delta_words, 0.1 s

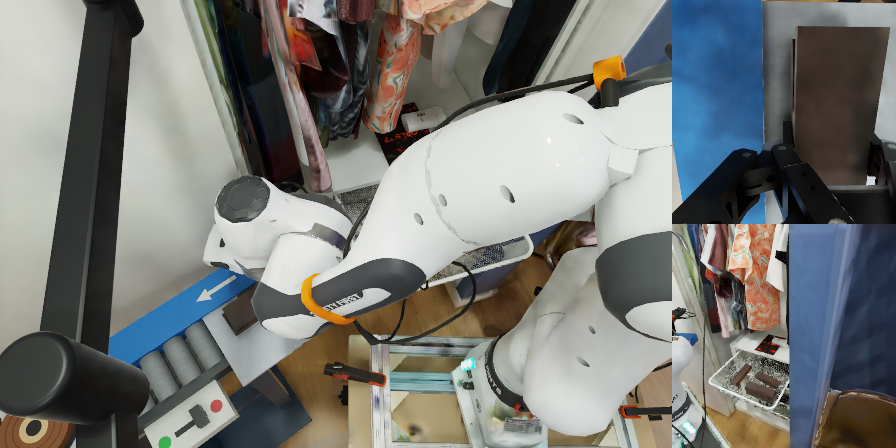R -111 815 274, 1 100 -1, 60 -1 -80, 46. Camera 968, 0 89 45, 100 0 0

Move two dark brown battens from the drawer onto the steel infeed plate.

R left 1 down 1 near 1 tipaway 1 cw 1 tipleft 1 open 22
